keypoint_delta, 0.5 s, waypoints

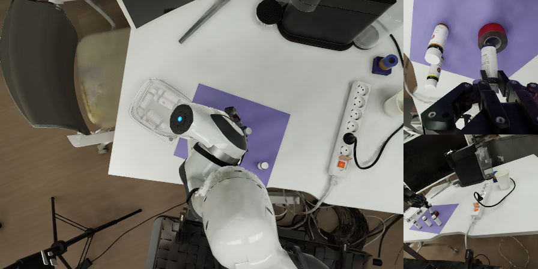R 116 1058 116, 49 87 1, -8 3 100, 22. Camera 1159, -1 99 10, 100 1 0

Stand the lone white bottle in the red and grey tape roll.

R497504504498500531501498489
